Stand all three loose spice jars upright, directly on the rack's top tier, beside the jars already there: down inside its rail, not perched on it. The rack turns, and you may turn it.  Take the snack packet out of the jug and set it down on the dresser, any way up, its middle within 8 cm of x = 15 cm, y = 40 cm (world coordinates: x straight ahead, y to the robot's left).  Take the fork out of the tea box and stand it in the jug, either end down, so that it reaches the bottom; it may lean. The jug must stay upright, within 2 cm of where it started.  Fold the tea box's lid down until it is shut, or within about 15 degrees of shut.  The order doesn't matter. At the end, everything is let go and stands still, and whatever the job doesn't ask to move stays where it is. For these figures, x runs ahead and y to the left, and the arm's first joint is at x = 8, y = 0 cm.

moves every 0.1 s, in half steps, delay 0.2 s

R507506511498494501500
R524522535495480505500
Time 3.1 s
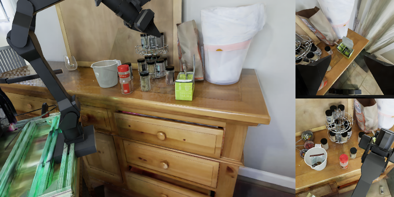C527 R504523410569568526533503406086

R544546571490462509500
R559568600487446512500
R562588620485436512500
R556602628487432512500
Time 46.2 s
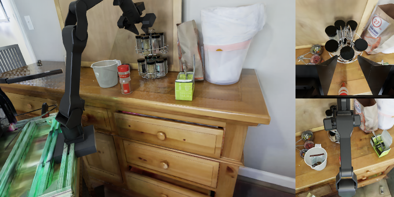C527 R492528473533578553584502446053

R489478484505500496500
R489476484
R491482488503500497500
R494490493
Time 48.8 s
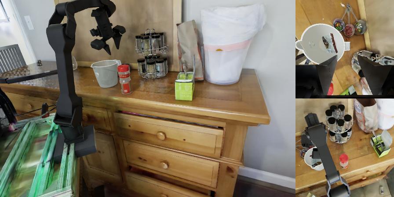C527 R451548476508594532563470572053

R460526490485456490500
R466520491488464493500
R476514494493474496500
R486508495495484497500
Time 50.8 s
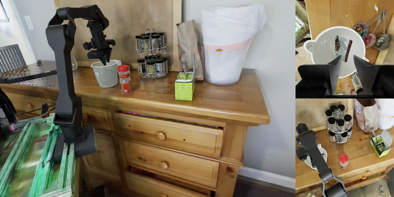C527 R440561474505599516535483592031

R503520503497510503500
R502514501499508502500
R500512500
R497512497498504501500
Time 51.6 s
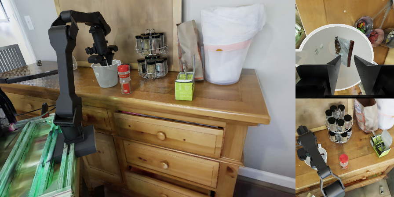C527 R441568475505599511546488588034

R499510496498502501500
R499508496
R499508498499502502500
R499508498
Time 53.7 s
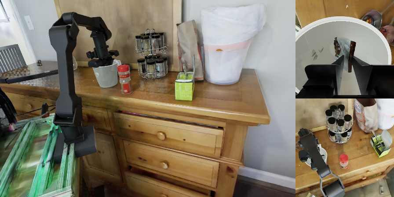C527 R440574473504600507549492587018

R500500500500500500495
R500500500500500500495
R500500500500500500495
R500500500500500500495
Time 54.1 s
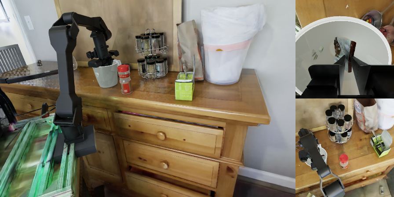C527 R440574473504600507549492587011

R500500500500500500495
R502500499500500500495
R500500500500500500506
hold
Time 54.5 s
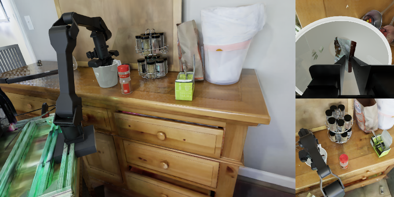C527 R440574473504600507549492587010

hold
hold
R501480504504500499500
R500428508514500496500
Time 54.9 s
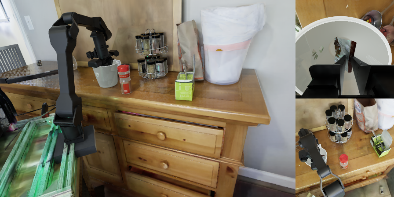C527 R440574473504600507549492587010

R500370506528500495500
R497338497535500492500
R493350481531500493500
R495398481521502494500
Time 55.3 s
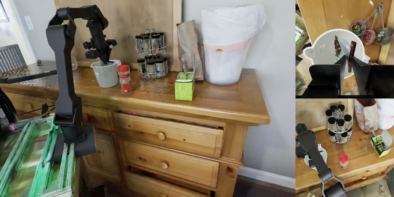C527 R440557475507598519548480585010

R497456490510500497500
R499492498
hold
hold
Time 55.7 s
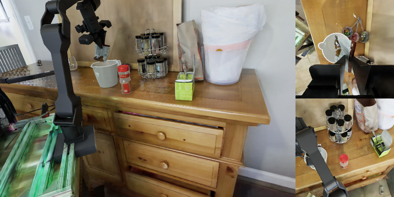C527 R439539472510594532548468582010

hold
R484500509499490498500
R438504530498460494500
R383508549497428490500
R348510552499410488500
R353510538501416489500
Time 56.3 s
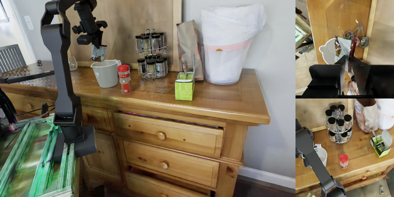C527 R431540476506594532532467589010

R396506520502442493500
R456502506501476498500
R494500502
hold
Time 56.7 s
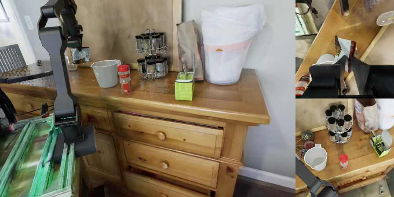C527 R406542482495594533484467593010

hold
hold
R482556511485500498500
R452668521457500495500
R444700513448500493500
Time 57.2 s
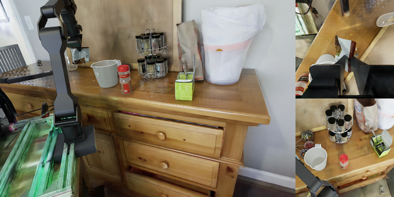C527 R406543483495595532484468593010

R469618502470500496500
R494522500
R502494501
hold
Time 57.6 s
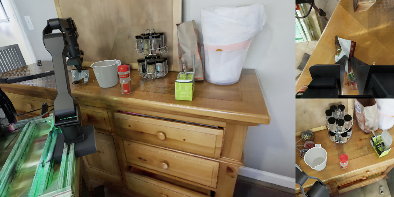C527 R398571484498600507483492598010

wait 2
R498504501
R500506500
R500508500
R500508500
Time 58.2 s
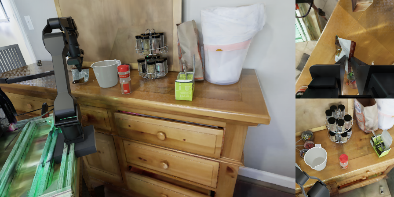C527 R398571484498600508483492598010

R500508500
R500508500
R500508500
R500508500
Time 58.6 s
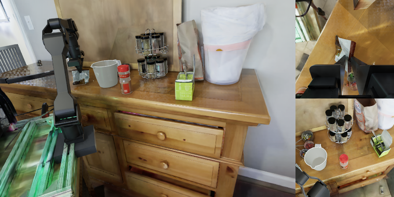C527 R398573484498600508483492598010

R500508500
R500506500
hold
hold
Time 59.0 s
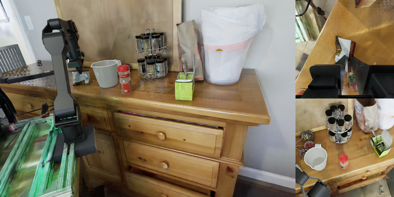C527 R398574484498600508483492598010

hold
hold
R500502500500500500539
R500500500500500500539
R500500500498500499526
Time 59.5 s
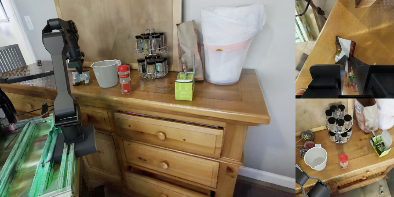C527 R398574484498600508483491598016

hold
hold
hold
hold
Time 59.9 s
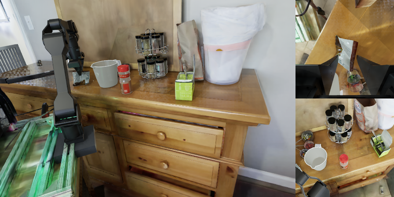C527 R398574484498600507483492598048

hold
R500488500502500501500
R500476500
R502468499504500501500
R500468500
R500470500
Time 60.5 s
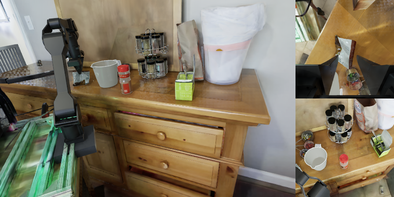C527 R398571484498600509483491598048

R500470500502500501500
R500474500
R502488499
R500496500
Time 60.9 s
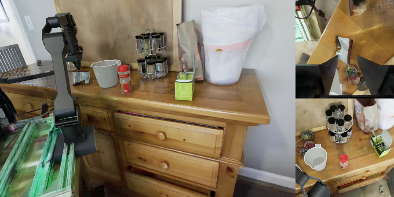C527 R398565485498599511483489598048

hold
hold
hold
R516492498502506499500
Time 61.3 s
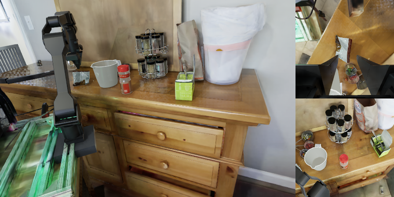C527 R398564485498599511483489598048

R558472492509524502500
R611450480516548504500
R653430462520570505500
R671422434524580506500
R669426412526586505500
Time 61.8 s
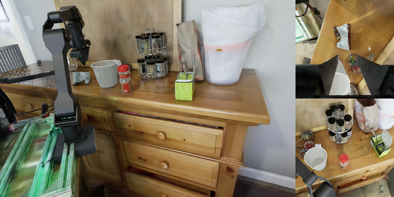C527 R413557482499598518506482598048

R650436397526584505500
R621448396524574504500
R585462410521558500500
R549478443513536501500
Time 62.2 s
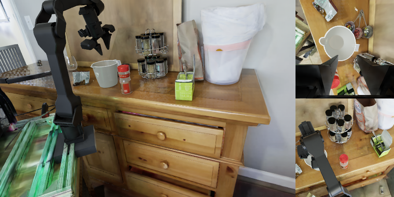C527 R446543465512594533558467574048

R518492476504514501500
R503500495
hold
hold
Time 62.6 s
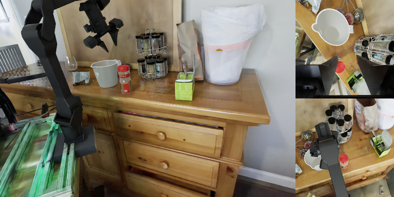C527 R455539455519591537573462557048

hold
R511502503502506499500
R544508515506518500500
R587518524513534501500
R632528526518548499500
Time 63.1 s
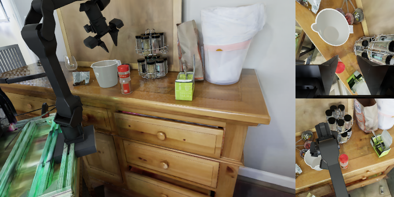C527 R456539456520591537574461555048

R664536515522558498500
R686542497526566497500
R698548473528568496500
R695548448528566495500
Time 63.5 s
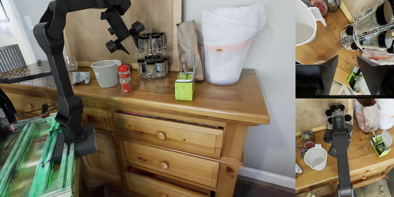C527 R484546459534585539587455521048

R678546430525562493500
R647538424521554494500
R610530432517540493500
R565520457511524495500
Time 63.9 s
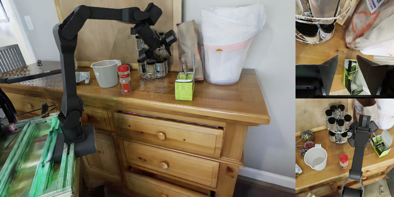C527 R521556448554577533584453472048

R526508482504510499500
R504502499
hold
hold
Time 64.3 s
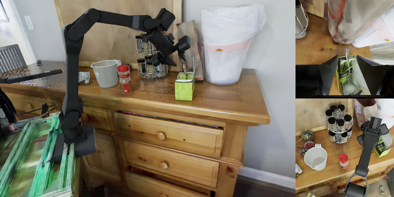C527 R533559441561574529577453457048

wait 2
R506506500500500500495
R511508503499498498495
R511512503499498498492
R509510504500500500495
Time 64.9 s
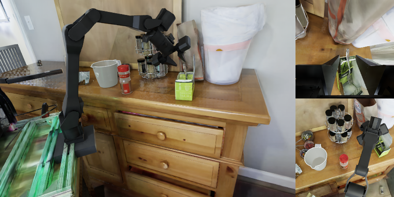C527 R533560441561574529577453457042

R507510504500500500493
R507508504500498500495
R507506502
R505508503
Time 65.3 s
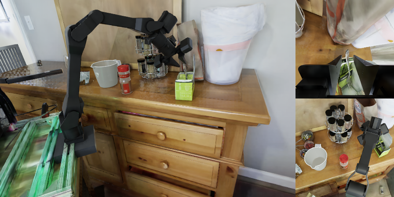C527 R535562442561574529577452458028

R505506503
R505506503
R505506503
R505506505498500499500
